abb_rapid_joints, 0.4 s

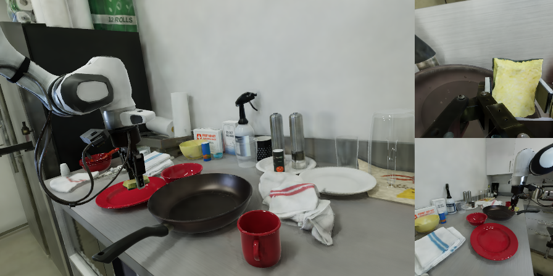R joints -2 -4 3 -135 -2 133 12, 503 3 128, 3 -2 -100, 15 99 -2, 49. Camera 205 -622 373, 67 71 -21, 70 -70 -14
MoveAbsJ [-1.9,-4.1,2.9,-134.6,-2.1,133.1,11.8], vmax, fine, tool0;
g_MoveTo 48.7;

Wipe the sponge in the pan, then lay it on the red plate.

MoveAbsJ [-6.8,20.0,0.7,-108.2,-1.2,129.0,-20.9], vmax, fine, tool0;
g_MoveTo 8.5;
